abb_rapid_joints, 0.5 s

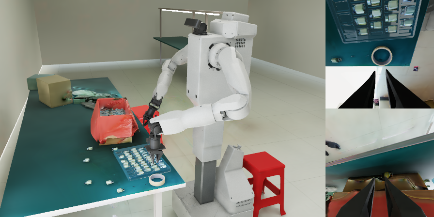R joints -14 -66 62 116 79 2 60, 390 -298 64, 43 -14 -89, 32 95 1, 24. L joints 44 62 -69 -94 -12 30 68, 520 358 124, 0 0 -100, -100 0 0, 23. Camera 962 1702 951, -32 -88 -34, -94 34 0
T_ROB_R: MoveAbsJ [-13.8,-65.7,62.0,116.5,78.6,2.4,59.5], vmax, fine, tool0;
T_ROB_R: g_MoveTo 23.6;
T_ROB_L: MoveAbsJ [43.5,62.3,-68.7,-94.3,-12.1,29.6,68.1], vmax, fine, tool0;
T_ROB_L: g_MoveTo 23.4;

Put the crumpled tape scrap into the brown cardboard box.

T_ROB_R: MoveAbsJ [-13.4,-65.8,61.9,116.6,78.6,1.7,59.7], vmax, fine, tool0;
T_ROB_R: g_MoveTo 13.6;
T_ROB_L: MoveAbsJ [43.8,64.1,-68.4,-96.8,-11.8,30.8,68.9], vmax, fine, tool0;
T_ROB_L: g_MoveTo 24.3;
